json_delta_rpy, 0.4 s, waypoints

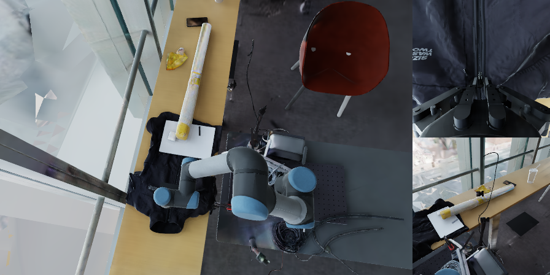R 589 177 53, -1 0 -100, -100 1 1, 12. Camera 379 297 1513, 6 -33 -94, -99 -17 0

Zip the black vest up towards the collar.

{"arm": {"position": {"x": -0.4, "y": 74.0, "z": 2.8}, "rotation": {"roll": 0.2, "pitch": -0.1, "yaw": 0.0}, "grip": 0.01}}
